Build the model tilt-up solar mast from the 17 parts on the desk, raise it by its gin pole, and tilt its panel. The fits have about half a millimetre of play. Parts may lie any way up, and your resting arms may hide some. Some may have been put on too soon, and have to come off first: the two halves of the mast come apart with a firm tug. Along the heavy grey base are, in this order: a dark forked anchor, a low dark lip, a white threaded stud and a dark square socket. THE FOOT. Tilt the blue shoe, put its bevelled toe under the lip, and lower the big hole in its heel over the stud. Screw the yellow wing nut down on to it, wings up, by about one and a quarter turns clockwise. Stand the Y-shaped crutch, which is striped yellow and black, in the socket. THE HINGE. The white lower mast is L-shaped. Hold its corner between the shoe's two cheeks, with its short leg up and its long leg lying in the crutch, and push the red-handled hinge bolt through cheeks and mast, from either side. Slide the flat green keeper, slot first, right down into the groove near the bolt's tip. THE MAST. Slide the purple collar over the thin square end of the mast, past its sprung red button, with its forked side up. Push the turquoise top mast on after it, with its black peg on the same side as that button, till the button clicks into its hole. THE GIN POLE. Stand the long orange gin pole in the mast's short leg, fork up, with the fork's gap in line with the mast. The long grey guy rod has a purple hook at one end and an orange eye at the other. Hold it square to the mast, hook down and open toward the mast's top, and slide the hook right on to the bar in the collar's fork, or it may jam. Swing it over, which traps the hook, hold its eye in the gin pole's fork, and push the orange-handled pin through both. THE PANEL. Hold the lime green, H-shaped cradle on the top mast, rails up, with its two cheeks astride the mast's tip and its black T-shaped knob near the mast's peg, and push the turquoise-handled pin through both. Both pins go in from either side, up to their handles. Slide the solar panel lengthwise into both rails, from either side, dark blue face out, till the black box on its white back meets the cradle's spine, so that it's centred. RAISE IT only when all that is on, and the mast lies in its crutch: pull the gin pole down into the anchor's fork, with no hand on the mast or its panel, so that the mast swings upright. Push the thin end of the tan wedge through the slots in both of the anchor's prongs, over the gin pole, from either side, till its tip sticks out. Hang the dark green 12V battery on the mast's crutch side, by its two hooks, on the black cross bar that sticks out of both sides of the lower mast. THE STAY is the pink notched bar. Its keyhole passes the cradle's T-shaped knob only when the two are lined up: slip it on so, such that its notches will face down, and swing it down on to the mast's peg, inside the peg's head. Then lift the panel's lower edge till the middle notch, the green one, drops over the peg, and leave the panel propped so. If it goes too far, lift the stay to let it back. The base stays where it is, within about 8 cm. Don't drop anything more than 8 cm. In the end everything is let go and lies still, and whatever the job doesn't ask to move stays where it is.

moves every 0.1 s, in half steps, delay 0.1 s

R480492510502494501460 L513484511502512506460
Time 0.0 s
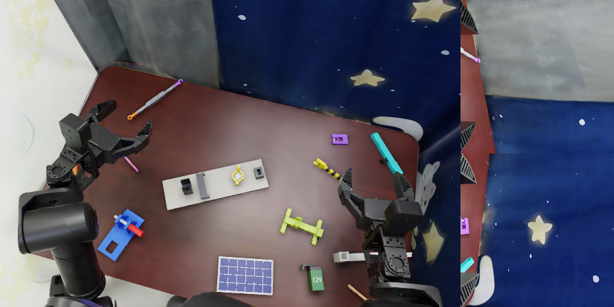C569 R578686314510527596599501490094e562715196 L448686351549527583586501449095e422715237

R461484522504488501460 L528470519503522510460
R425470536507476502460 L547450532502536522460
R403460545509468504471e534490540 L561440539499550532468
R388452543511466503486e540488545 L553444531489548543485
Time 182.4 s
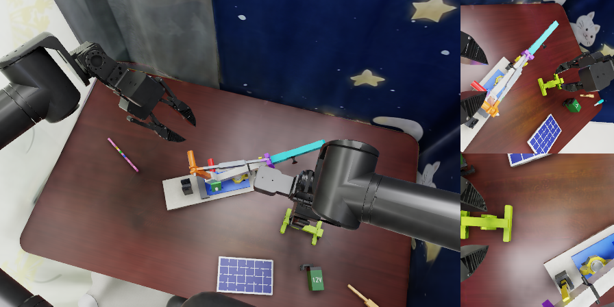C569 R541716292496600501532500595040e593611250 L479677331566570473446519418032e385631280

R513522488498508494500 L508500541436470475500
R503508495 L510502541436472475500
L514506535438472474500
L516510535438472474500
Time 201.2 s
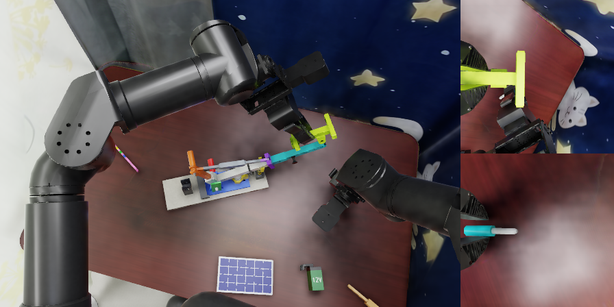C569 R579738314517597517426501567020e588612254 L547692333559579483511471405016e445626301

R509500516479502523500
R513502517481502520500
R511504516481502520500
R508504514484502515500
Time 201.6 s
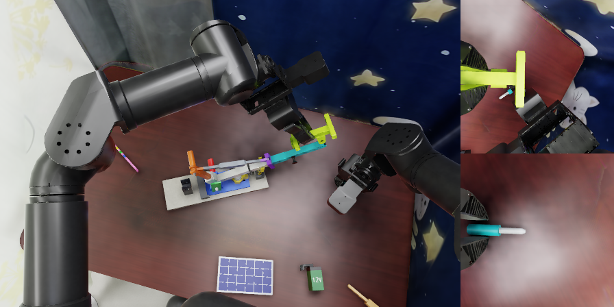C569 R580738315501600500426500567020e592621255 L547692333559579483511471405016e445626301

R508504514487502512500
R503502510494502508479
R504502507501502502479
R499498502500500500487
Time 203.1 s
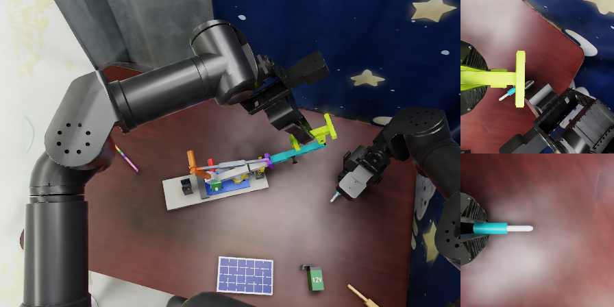C569 R580736316493599491428501570012e591628257 L547692333559579483511471405016e445626301

R493388492487554506490
R490380486485562506490
R484384482485566506490
R481396478483566507490
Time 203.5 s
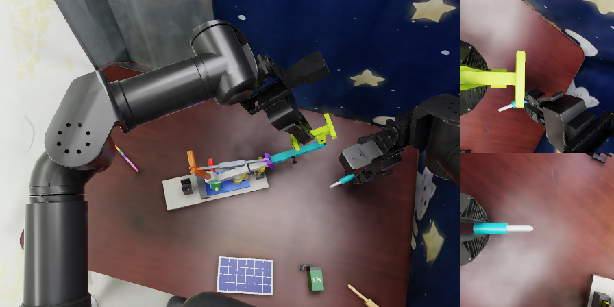C569 R577714315484598487462506592012e594614250 L547692333559579483511472405016e445626301

R479408477483566507490
R480428475483568507490
R478438475483568507490
R479456477483568507490
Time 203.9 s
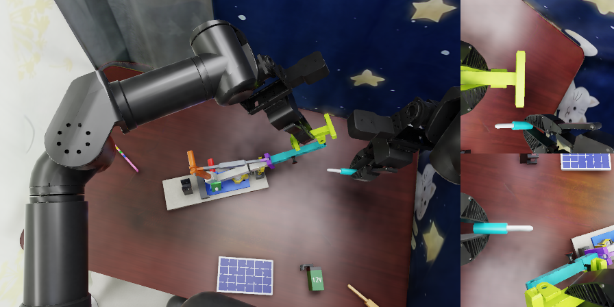C569 R572696311470594486512518598012e594601242 L547692333559579483511472405016e445626301

R478468481485566506490
R477486484483566505490
R478498488483566505490
R477516494483566507490
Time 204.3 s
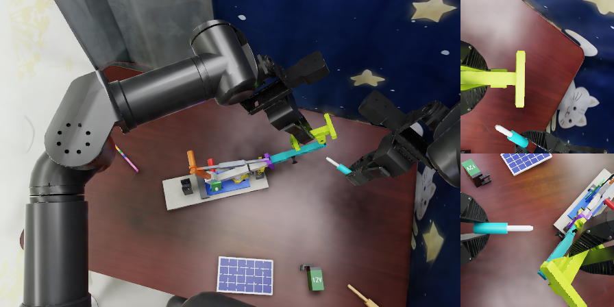C569 R567691308459591493557531576012e592595238 L547692333559579483511472405016e445626301

R479530498483568507490
R483544505483562507490
R486550510483556507490
R495546510487542504490
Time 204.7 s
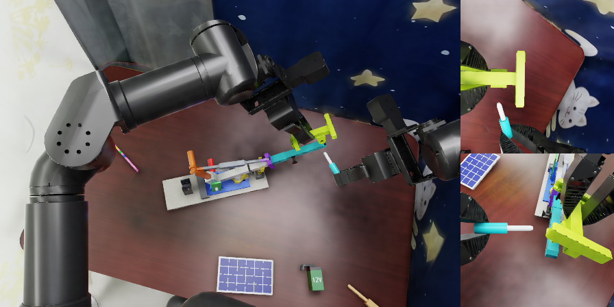C569 R562697309453588504583543537012e592597240 L547692333559579483511472405016e445626301

R502536506492526500490
R503518503496512499490
R504506499
hold
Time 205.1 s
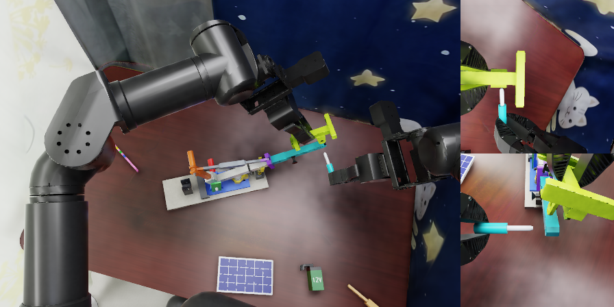C569 R561703310453588508587545520012e592599243 L547692333559579483511472405016e445626301

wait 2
L502510501
L505520503
L506516500
L504508499
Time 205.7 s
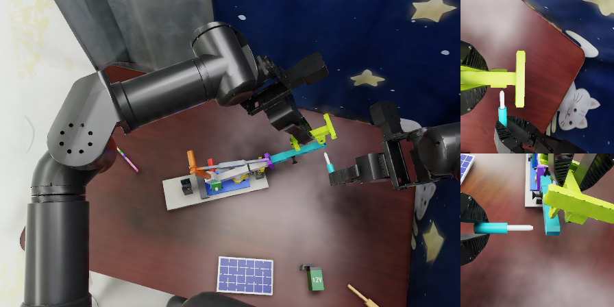C569 R562703310453588507587545520012e592599243 L548694334559579483511471405016e446627301

L504504499
L504506499
L504508499
L504508499
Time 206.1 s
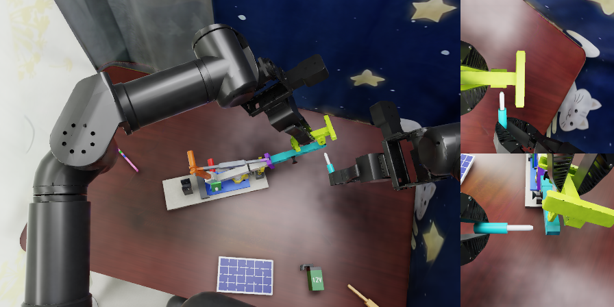C569 R562703310453588507587545520012e592599243 L548695334559579483511471405016e446628301

L503506495
L504502491
L505500488505500503490
L504500491514496504490
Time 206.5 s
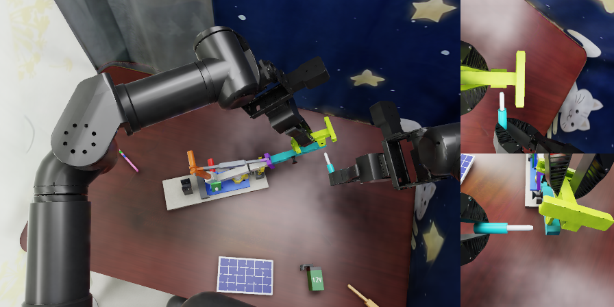C569 R562703310453588507587545520012e592599243 L548697333559579484511472405016e446628301

L504498491518496503490e480506504
L501496489518496503490e482508503
L504498486515496502490
L504500486515496502490
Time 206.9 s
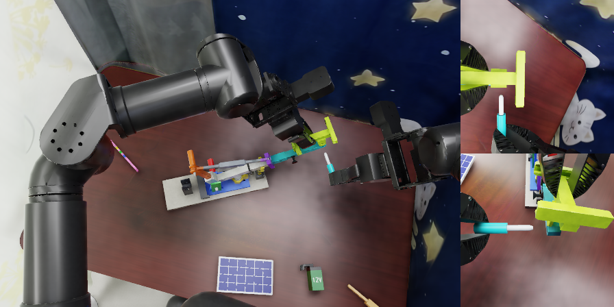C569 R562703310453588507587545520012e592599243 L549697333557582497517485402016e443629302

L503504489520494505490
L505508488523494506490
L505508488513498502490
L502506491
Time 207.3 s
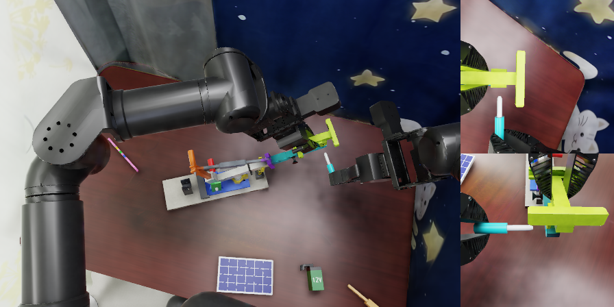C569 R562703310453588507587545520012e592599243 L549697332554583512522500402016e441629302

L500508494
L501508496
L501508496
L501506496
L500506494
L500506494
L501506496
L501506496
L501506496
L500506494
L500506494
L497496497
L496486499
L495486504483506499490
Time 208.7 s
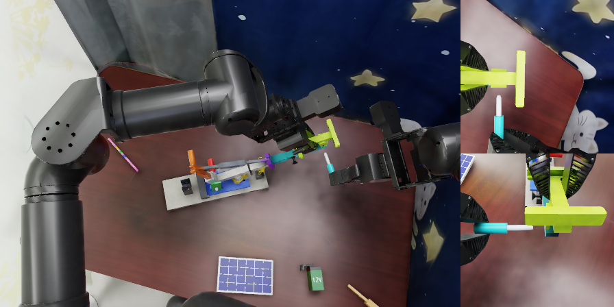C569 R562703310453588507587545520013e592599243 L549696331554583512521500402016e441629302

L496488509467512495490
L493492521463510494490
L493494521463510494490
L496496516480506497490
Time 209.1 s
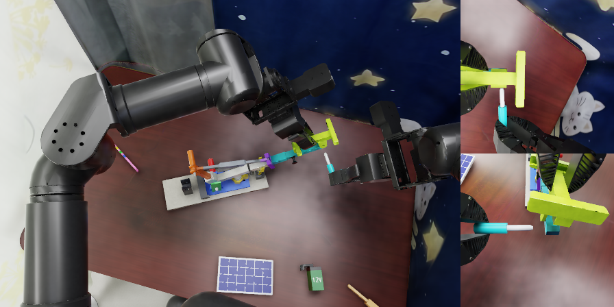C569 R562703310453588507587545520013e592599243 L548694332557581487512476404016e445628301

L499500511
hold
L502496499
L502496499
hold
L502500499501500498490
L502504501505498494490
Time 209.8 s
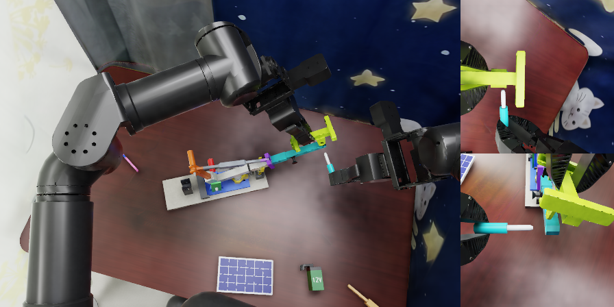C569 R562703310453588507587545520013e592599243 L548695333558580482510471405016e447628301

L500504500
L499504496
hold
hold
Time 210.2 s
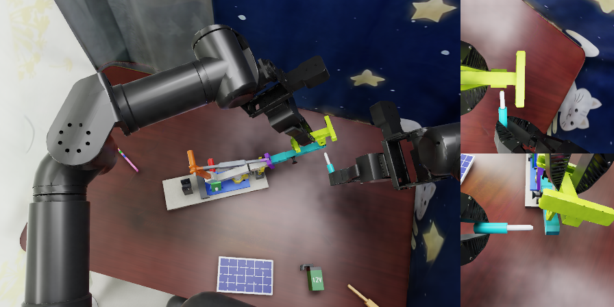C569 R562703310453588507587545520013e592599243 L548695333559579484511473404016e445629302

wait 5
L498498501
L500500500
hold
L502504501
L502506501
L500508500
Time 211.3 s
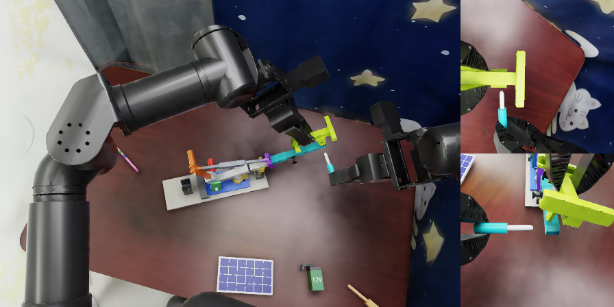C569 R562703310453588507587545520013e592599243 L548695333560579484511473404016e445630302

L501508502
L501506498
L502504491
L501502489507498502490
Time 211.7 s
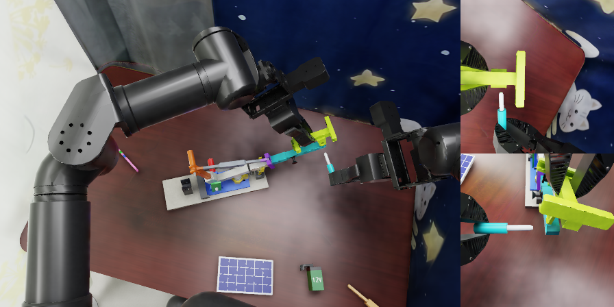C569 R562703310453588507587545520013e592599243 L549696333560579484511473404016e445630302

L500502494514496504490
L500500492516496506490
L500498492518494503490
L500498492518494503490e486508502
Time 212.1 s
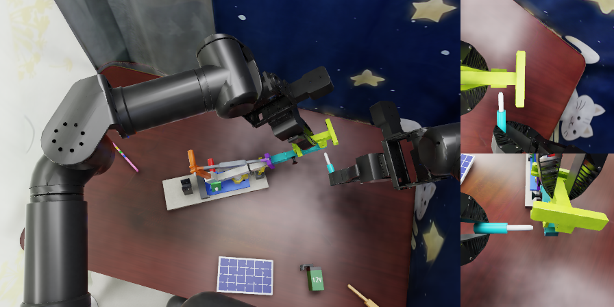C569 R562703310453588507587545520013e592599243 L549697332558581495515483403016e443630302

L500498492516496504490
L503504489518496505490
L502510493523492506490
L502508491514496504490
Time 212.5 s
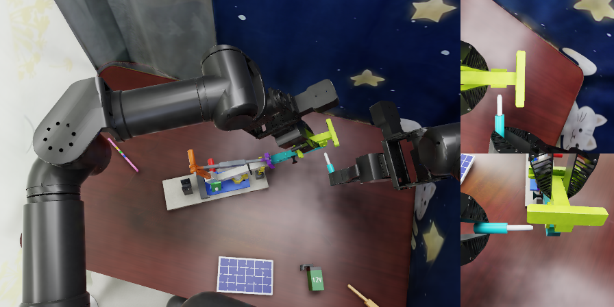C569 R562703310453588507587545520013e592599243 L549696332555583510521498402016e441630302

L500508494
L499508496
L497508497
L499508496
L499508496
L497508497
L498506499
L499506498
L499506498
L497506497
L497506497
L498506499
L498496499
L496486499
L493486504483506499490
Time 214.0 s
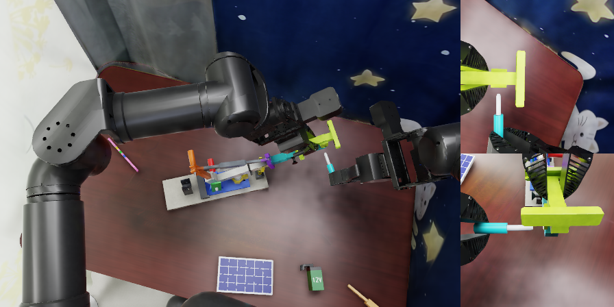C569 R562703310453588507587545520013e592599243 L550696331554583514522502402016e441630302

L493488510467512495490
L490490524463512494490
L492492523461512495490
L495494520479504498490
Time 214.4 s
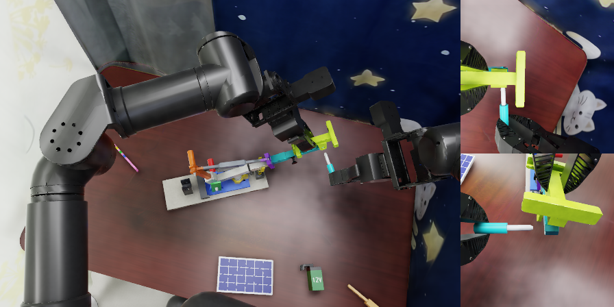C569 R562703310453588507587545520013e592599243 L548695331557581487511477403016e444630302

L499494517
L501492504
L501492504
L499492504
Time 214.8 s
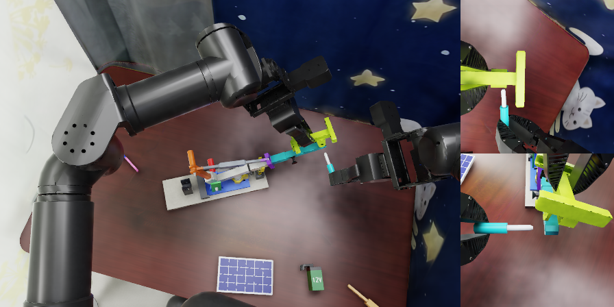C569 R562703310453588507587545520013e592599243 L548695332557580482510472405016e447630301

L499494502
L499496502
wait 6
L500504500501500498490
L499508502
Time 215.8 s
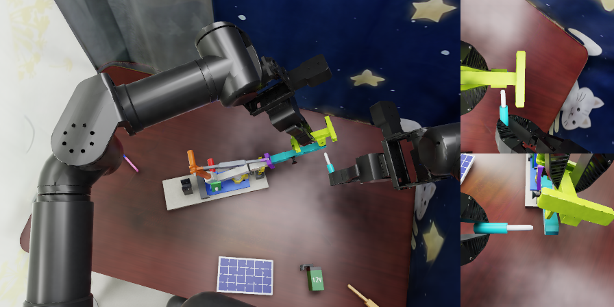C569 R562703310453588507587545520013e592599243 L548694333557580483510472405016e447630301

L501508502
L501504498
L503502497
L501502498
L501504498
L501504498
hold
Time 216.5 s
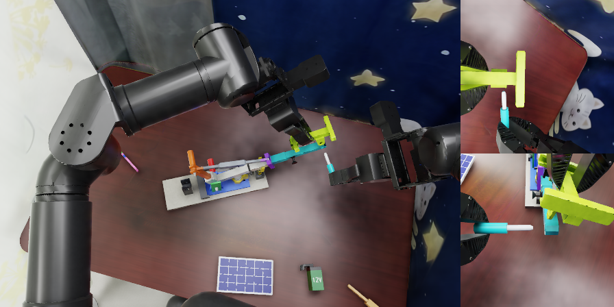C569 R562703310453588507587545520013e592599243 L547695333558580483510472404016e446630302

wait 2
L500498500
L500498500499502498490
hold
L500502500
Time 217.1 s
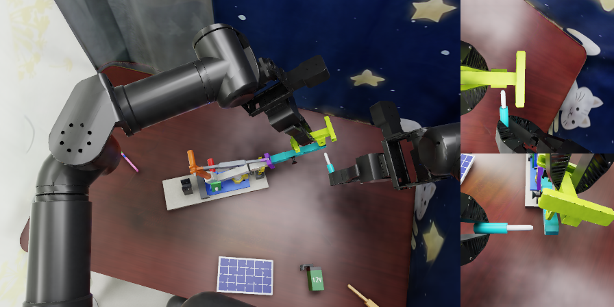C569 R562703310453588507587545520013e592599243 L548695333559579483509472404016e446630302

L502504499
L502506499
L504506499
L502506501
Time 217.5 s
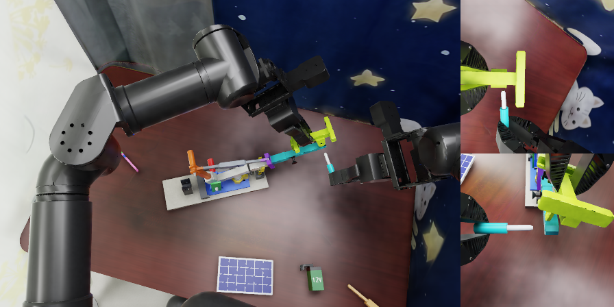C569 R562703310453588507587545520013e592599243 L548696333558579482509472404016e446631302

L503504497
L502502493
L504500491506498500490
L503498495515494502490
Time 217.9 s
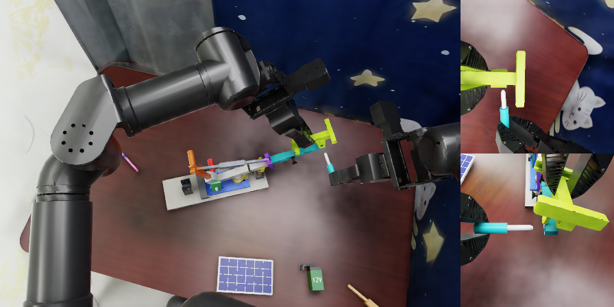C569 R562703310453588507587545520013e592599243 L548697333558580484510473404016e446631302

L502498491518494503490
L503498489516496504490
L503498489515496502490
L502498491517496501490e488510501
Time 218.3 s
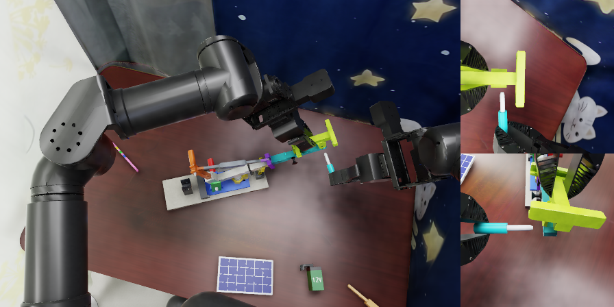C569 R562703310453588507587545520013e592599243 L549697332557582497516486402016e443631302

L502502493520496505490
L505508490522494504490
L504506493513496502490
L502508491
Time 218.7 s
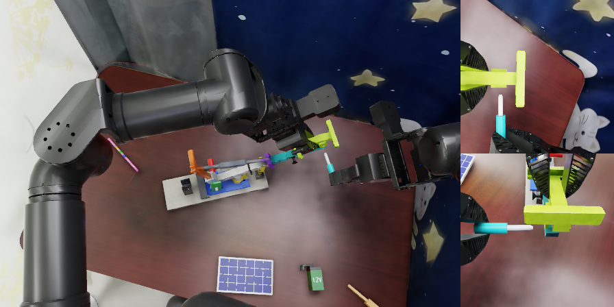C569 R562703310453588507587545520013e592599243 L549697331554583512520501402016e441632302

L501506496
L501506496
L501506496
L501506496
L501508496
L501508496
L501506496
L499506496
L499506496
L501506496
L501508496
L498496499
L496486499
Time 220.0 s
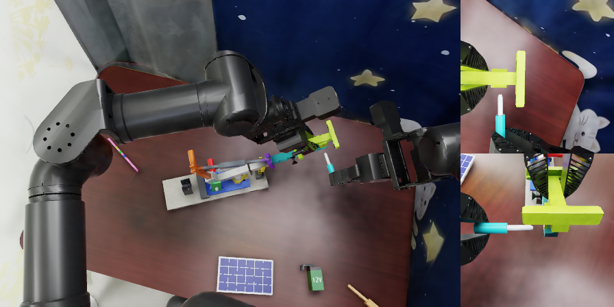C569 R562703310453588507587545520013e592599243 L549697331554583513521502402016e441632302

L495488504482506497490
L497490511467512493490
L495492524463512496490
L495492520462512497490
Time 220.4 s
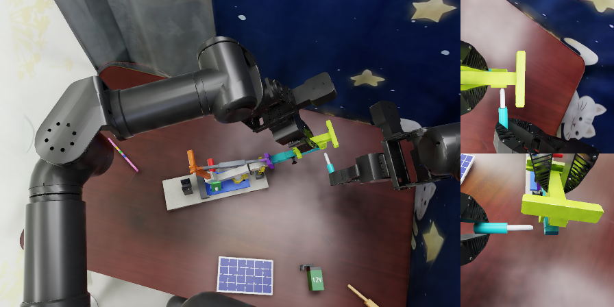C569 R562703310453588507587545520013e592599243 L548695331557582494513484402016e442631302

L497494518479504498490
L498498515
L501496502
L502496501
